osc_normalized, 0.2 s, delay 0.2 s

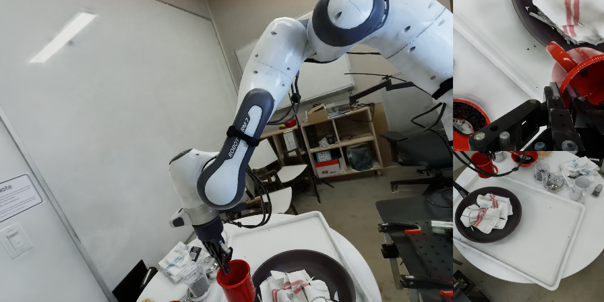R 627 135 222, 1 3 -100, -85 53 1, 9. Camera 301 570 649, 40 -89 -21, -88 -32 -34

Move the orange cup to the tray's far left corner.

[0.050, 0.075, -0.135, 0.000, 0.005, -0.007, 1.00]
